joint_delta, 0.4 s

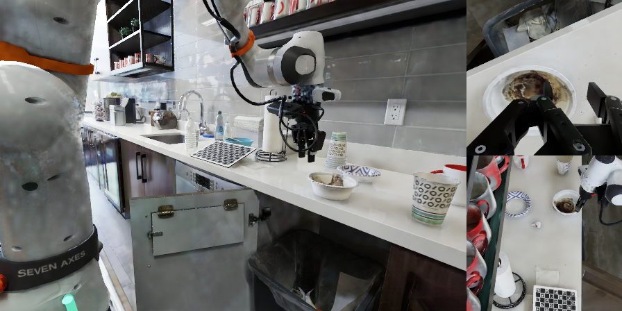R joints -12 11 7 -117 1 139 17, 630 -48 120, 18 1 -98, 38 92 8, 46. Camera -3 -422 269, 64 73 -21, 76 -65 3

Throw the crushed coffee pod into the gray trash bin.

R525612497661466455522501
